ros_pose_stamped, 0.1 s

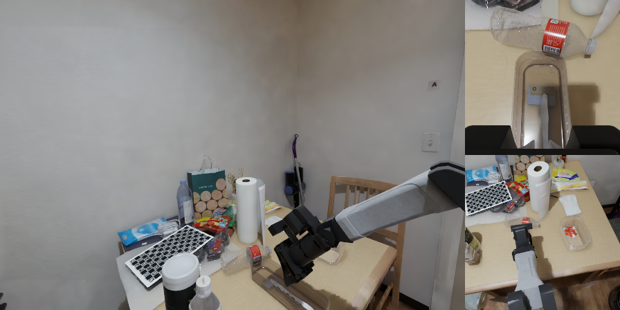R 463 32 60, 63 3 -78, 0 -100 -4, 18. Camera 164 455 525, 79 -60 -14, -61 -79 -4
pose: {position: {x: 0.4632, y: 0.0320, z: 0.0598}, orientation: {x: -0.943, y: 0.005, z: -0.332, w: 0.018}}
gripper: {position: 0.0178}

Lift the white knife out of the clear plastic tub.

pose: {position: {x: 0.4592, y: 0.0307, z: 0.0368}, orientation: {x: -0.952, y: 0.006, z: -0.307, w: 0.010}}
gripper: {position: 0.0175}
